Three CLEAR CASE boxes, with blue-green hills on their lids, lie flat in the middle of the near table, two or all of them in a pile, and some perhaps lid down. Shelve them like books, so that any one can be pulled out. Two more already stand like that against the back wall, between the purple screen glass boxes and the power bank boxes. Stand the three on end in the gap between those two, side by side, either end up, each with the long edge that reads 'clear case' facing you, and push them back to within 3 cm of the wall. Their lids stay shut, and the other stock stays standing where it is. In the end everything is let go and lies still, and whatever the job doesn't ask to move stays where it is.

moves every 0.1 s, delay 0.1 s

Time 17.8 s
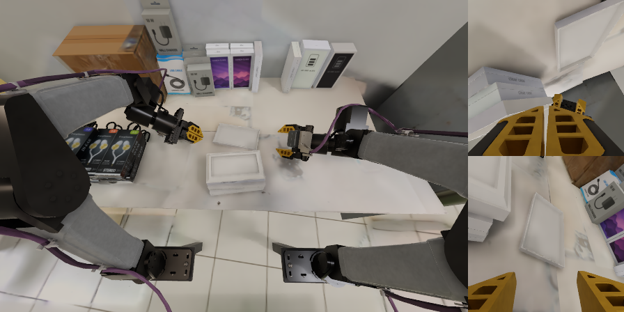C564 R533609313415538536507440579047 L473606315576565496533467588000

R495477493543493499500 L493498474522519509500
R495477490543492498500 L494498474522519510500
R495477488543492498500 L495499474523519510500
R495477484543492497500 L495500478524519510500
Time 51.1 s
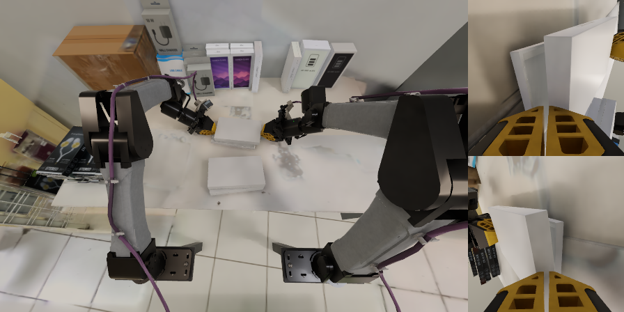C564 R524622330423560522557580481000 L482626335581555483553417484000

hold
R499501498
R499501498
R493500495499498501500 L499500500499500500500
R488498492499497502500 L499500500498499499500
R488498492499497502500
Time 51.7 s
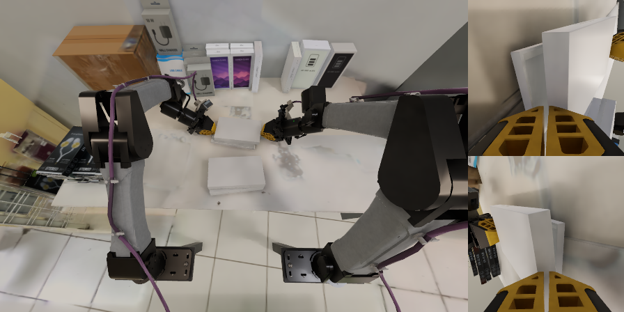C564 R523622331423559522556580481000 L481626335582555483553417484000

R487499490498498502500 L498500499497500499500
R485499488496499502500 L496500498496501500500
R483500486494500502500 L495500497496502500500
R483500484493500502500 L495500495495502500500
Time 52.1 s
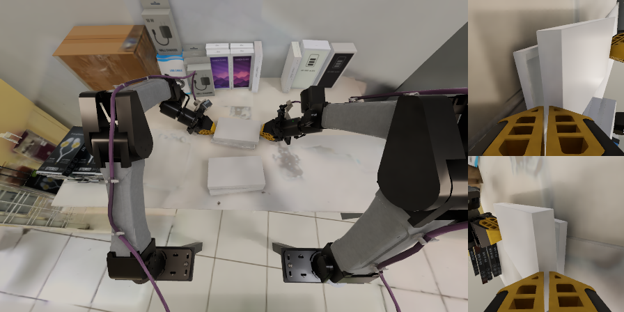C564 R522621330422559522555581479000 L480626336582555482553417484000

R485501486494500501500 L496499494495502500500
R484501485494500501500 L496499493494502500500
R484502484494500501500 L495499492493502501500
R485502485495499501500 L496499491493502501500
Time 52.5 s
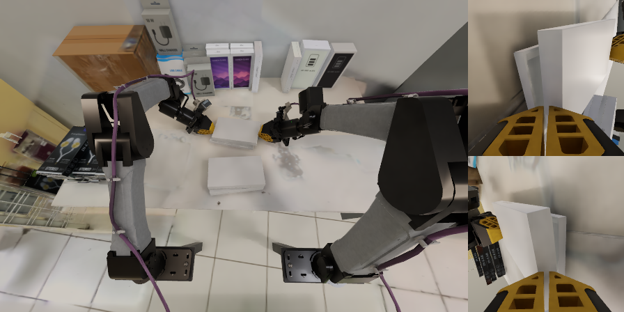C564 R521621329422559522554580475000 L479626336581555481552416482000

R487501487496499501500 L497499491493501501500
R488501488497498501500 L499499491493501501500
R490502490496499500500 L500499491493501501500
R492502492496499500500 L501498490494501501500
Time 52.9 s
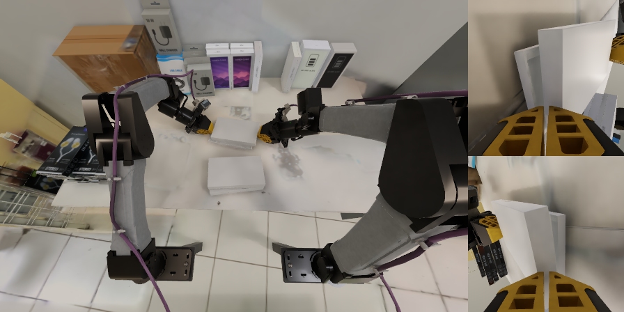C564 R520622328422559521553580474000 L479626336581555481552417482000

R492502492497498500500 L501498490494501501500
R492502492497498500500 L501498490494501501500
R492502492497498500500 L501498490494500501500
R492502492497498500500 L501498491494500501500
R492502492497498500500 L501498490494500501500
R492502492497498500500 L501498491494500501500
R492502492497498500500 L501498490494500501500
R492502492497498500500 L501498491494500501500
R492502492497498500500 L501498491494500501500
R492502493497498500500 L501498491494500501500
R492502493497498500500 L501498491494500500500
R492502493497498500500 L501498491494500500500
R492502493497499500500 L501498491494500501500
R493502493 L501498491494501501500
R493502493 L501498491494500501500
R489497495500497502500 L504495494496500499500
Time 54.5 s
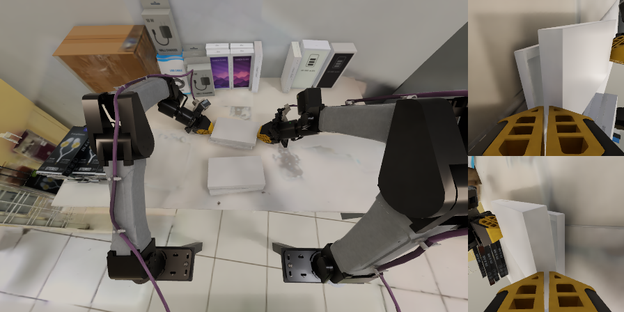C564 R520622328422559521553580473000 L479626336581555481552417482000

R486491497502496503500 L508492498499499498500
R486485499503496503500 L508485499
R486479501503496503500 L507479500500499498500
R485478500502496503500 L506477500
R483478499502496504500 L504476500
R481481497499496504500 L501478495498499498500
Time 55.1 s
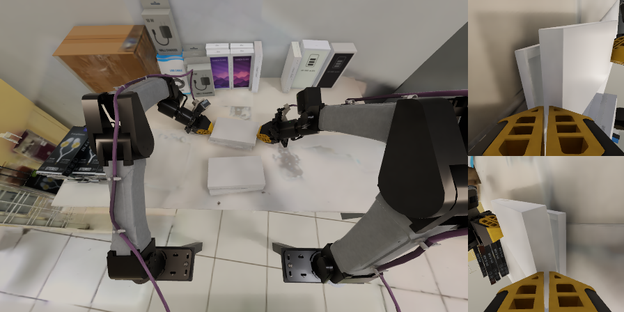C564 R520621328422559520553580472000 L478626336581555480553417483000

R479483495497496505500 L499480491496499498500
R481483496498496505500 L501481491496499498500
R481487495497497505500 L501481489496500498500
R482490494496497505500 L502482488496500498500
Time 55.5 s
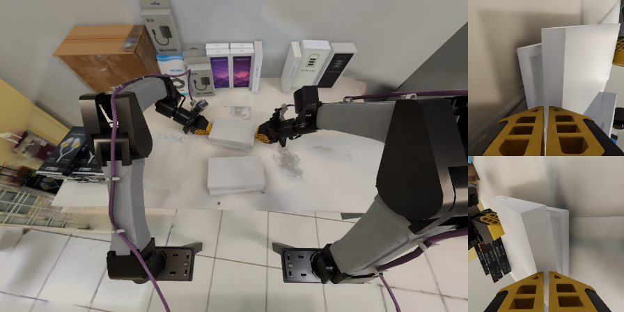C564 R517620327421559517553579468000 L476626335581555481553417485000

R482491494496497505500 L501482487495500498500
R485492495497497504500 L500484489496500498500
R489494497498498503500 L499485491497500499500
R491494499499498503500 L500485492
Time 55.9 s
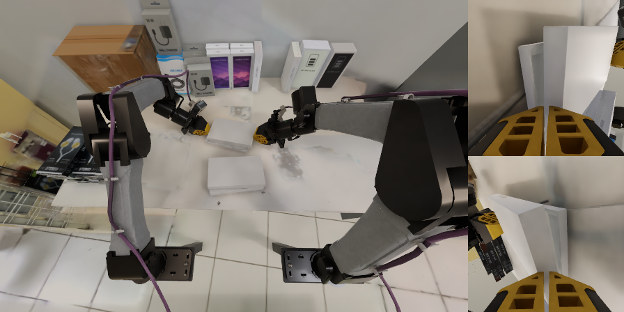C564 R516620325421560515552578466000 L475626335581555481553416485000

R493493499500498503500 L502486493
R494493499500499503500 L503487495499501500500
R494493499500499503500 L503487495
R494493499500499503500 L503487495
R494493499500498503500 L503487495
R494493499501498503500 L503487495
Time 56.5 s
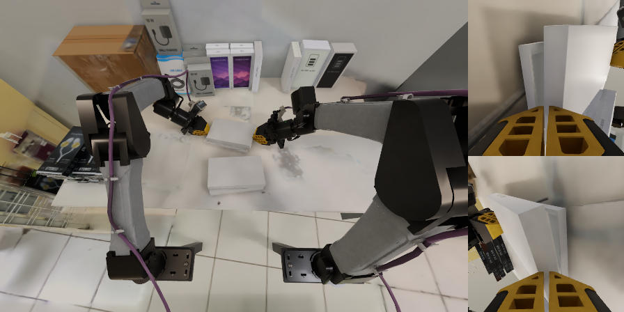C564 R516620325421559514552578465000 L475626335581555480553416485000

R495493499501498503500 L504487495
R495493500 L504487495
R495493500 L504487495
R495494500 L504487495
R495494500 L504487496
R496494500 L504487496
R495494500 L504487496
R495494500 L504487496
R496494500 L504487496
R496494500 L504487496
R496494500 L504488496
R496494501 L504488496
R496494501 L504487496
R496494501 L504487496
R495499499 L501489498499499499500
R494503498500499501500 L498491501500498500500
R499506497 L493491503501498500500
R503509497500500500500 L488491504503497500500
R508509496 L484490506506497499500
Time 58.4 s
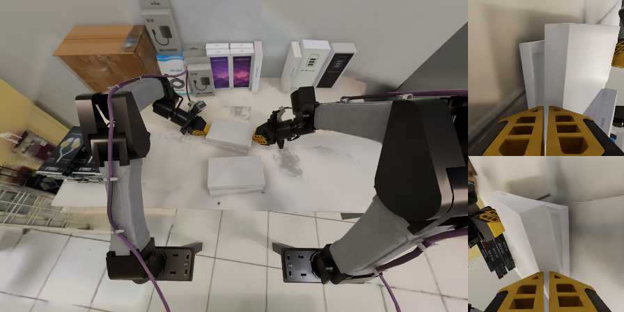C564 R515620324420558513551579465000 L474626334581556480554417486000

R512509495 L481489507509497498500
R513509495 L482489507510498498500
R518512495499502496500 L481488509512498499500
R523515496498503494500 L481487512513498499500
